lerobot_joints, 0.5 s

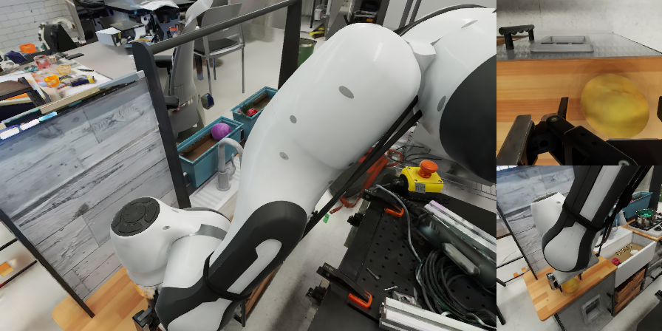R joints 28 65 4 -83 -10 148 35, 585 367 37, 2 0 -100, -5 100 0, 87. Camera 299 471 686, 46 -60 -65, -79 -61 0
{"j1.pos": 28.3, "j2.pos": 64.8, "j3.pos": 4.0, "j4.pos": -82.6, "j5.pos": -9.6, "j6.pos": 148.0, "j7.pos": 35.2, "grip.pos": 98}

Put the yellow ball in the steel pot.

{"j1.pos": 29.0, "j2.pos": 65.8, "j3.pos": 3.2, "j4.pos": -81.9, "j5.pos": -10.0, "j6.pos": 149.7, "j7.pos": 35.4, "grip.pos": 99}
